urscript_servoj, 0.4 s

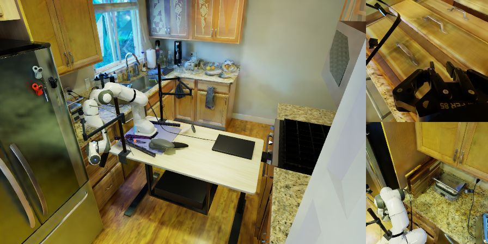R joints 63 58 12 -110 -69 107 113, 278 359 -140, 67 -54 -52, 1 70 -72, 29. Camera -1023 1468 1090, 32 -80 -50, -93 -38 0
servoj([1.0990, 1.0040, 0.2097, -1.9133, -1.2062, 1.8599, 1.9747])
rq_move(166)

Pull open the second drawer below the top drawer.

servoj([1.0955, 1.0492, 0.2230, -1.8693, -1.1705, 1.8606, 1.9397])
rq_move(163)
